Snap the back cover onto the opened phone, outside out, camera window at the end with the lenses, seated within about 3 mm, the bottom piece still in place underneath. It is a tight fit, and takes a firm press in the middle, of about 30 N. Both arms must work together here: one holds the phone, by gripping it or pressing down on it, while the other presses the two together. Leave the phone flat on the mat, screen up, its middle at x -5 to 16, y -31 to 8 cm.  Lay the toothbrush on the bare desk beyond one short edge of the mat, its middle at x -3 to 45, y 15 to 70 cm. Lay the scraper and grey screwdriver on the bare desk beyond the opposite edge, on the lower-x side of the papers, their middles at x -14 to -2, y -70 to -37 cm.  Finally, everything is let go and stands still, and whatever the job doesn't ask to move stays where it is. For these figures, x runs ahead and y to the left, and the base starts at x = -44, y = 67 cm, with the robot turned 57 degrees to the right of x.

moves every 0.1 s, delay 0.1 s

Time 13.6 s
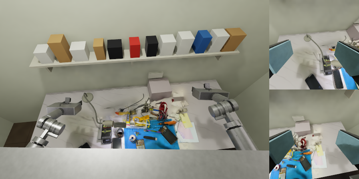C556 R605668366504567574600499496083e605631249 L403686351501570571600500498082e396635236 E500556

B505480500
B505479500
B505479500
B505479500
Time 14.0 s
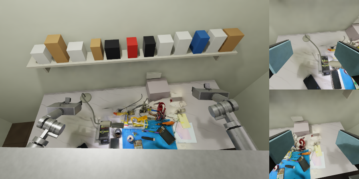C556 R605667365504567574600499495083e605631249 L403686352502570571600500497082e395634237 E500556

B505479500
B505480500
B504480500
B504480500
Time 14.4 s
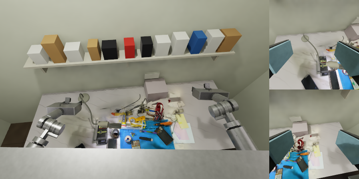C556 R607669366504567574600499496083e607633250 L404687352501570571600500498082e397636236 E500556

B504480500
B505479500
B505479500
B505479500
